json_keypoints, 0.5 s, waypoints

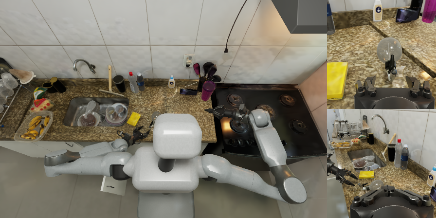R 368 -251 347, 38 82 -42, 91 -42 0, 0. L 354 158 69, 70 -49 -52, -52 -85 9, 69. Camera -162 -4 1275, 50 2 -87, 2 -100 -1
{"right": {"points": [322.9, -350.0, 397.2, 359.3, -246.9, 346.8, 377.4, -255.2, 346.7]}, "left": {"points": [269.8, 216.2, 130.8, 330.8, 119.9, 72.6, 377.4, 195.4, 64.7]}}

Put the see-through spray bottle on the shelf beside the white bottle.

{"right": {"points": [322.9, -349.8, 397.2, 359.3, -246.7, 346.7, 377.5, -255.1, 346.7]}, "left": {"points": [332.7, 161.3, 89.9, 398.4, 71.6, 26.1, 444.1, 149.0, 27.7]}}
